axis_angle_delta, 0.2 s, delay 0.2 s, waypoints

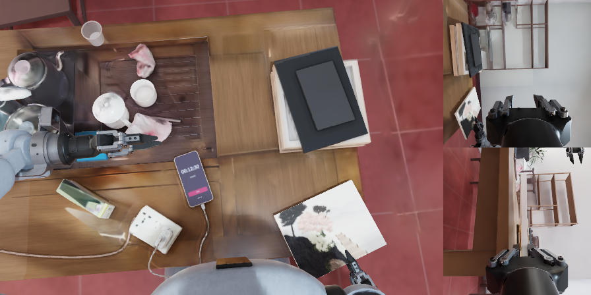R 78 -330 31, 94 34 -3, 3 0 100, 15. L 364 142 360, 0 -100 1, 0 1 100, 43. Camera 166 15 1139, 22 -2 -98, -8 -100 0

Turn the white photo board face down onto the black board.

right position: 6.5 0.1 8.1; rotation: -0.02 -0.15 0.99 11.5; gripper: 0.0
left position: 0.0 0.0 0.0; rotation: 0.76 0.61 -0.25 0.3; gripper: 4.4
